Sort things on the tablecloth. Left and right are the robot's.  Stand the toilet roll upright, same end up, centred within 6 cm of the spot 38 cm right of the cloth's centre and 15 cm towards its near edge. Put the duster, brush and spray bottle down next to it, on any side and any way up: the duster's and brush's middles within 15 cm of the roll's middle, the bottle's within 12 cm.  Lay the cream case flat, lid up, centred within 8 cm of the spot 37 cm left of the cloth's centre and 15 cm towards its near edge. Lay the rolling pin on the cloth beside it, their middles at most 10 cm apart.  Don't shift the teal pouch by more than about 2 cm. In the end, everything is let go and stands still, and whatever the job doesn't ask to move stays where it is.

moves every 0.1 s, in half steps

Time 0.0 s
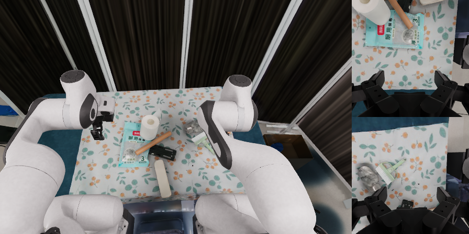C556 R553701363500600498500498400085e553615247 L427698365501600502504502400085e429615245

R501518506500502500465
R503538514500506500465
R503576526500526500466
R507610535498546500481
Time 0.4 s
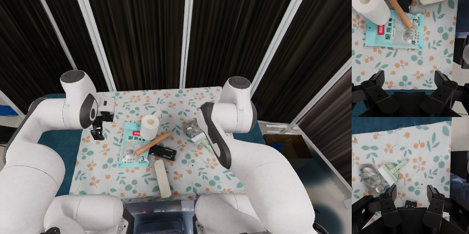C556 R553705366500600501495501400052e552614249 L427698365501600502504502400085e429615245

R508638541496564500500
R509650545494576501500
R508652545494582503500
R505650547494584503500
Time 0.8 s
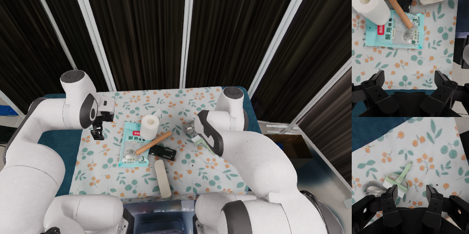C556 R555721371501600502464502407050e551609261 L427698365501600502504502400085e429615245

R504648545496584504500
R502646542496584504500
R501636532496570504500
R500624524496556504500
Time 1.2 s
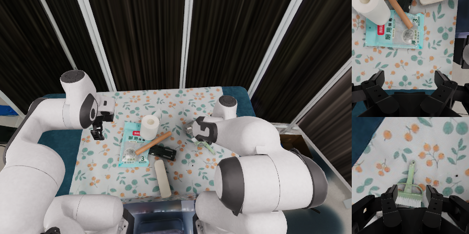C556 R555743377501600502428502431050e551607285 L427698365501600502504502400085e429615245

R500598518496534504500
R501574514496520502500
R501546512498510502500
R501526510498506500500
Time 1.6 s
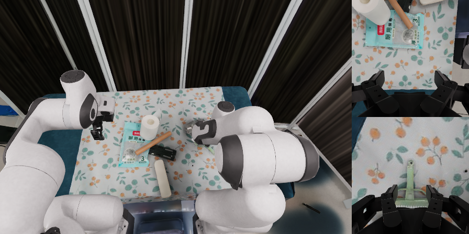C556 R555753378500600501421500439050e552608297 L427698365501600502504502400085e429615245

R503514508
R503508506
R504508504
R502510504
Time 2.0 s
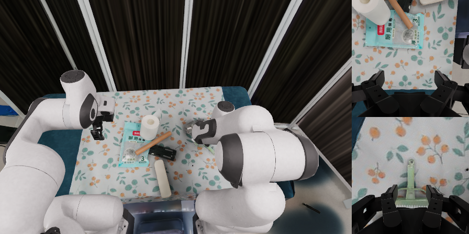C556 R555753379500600501420500440050e553608298 L427698365501600502504502400085e429615245

R502510502
R502510502
R502508502
R502504502
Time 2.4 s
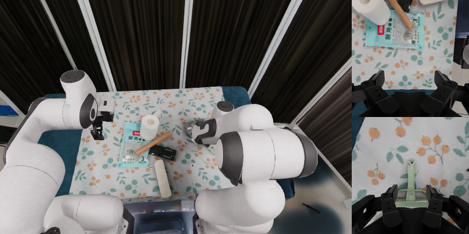C556 R555754379500600500420500440050e553608299 L427698365501600502504502400085e429615245

hold
hold
hold
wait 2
R500518500
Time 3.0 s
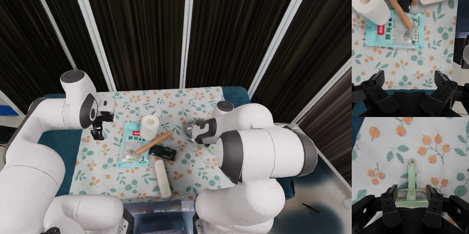C556 R555754379500600500420500440050e553608301 L427698365501600502504502400085e429615245

R500538502
R500560500
R500576498
R500576496
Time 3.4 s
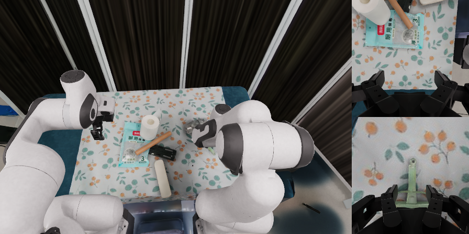C556 R555759380501600501420501440050e554610306 L427698365501600502504502400085e429615245

R502568496
R504550498
R506536503
R506520505
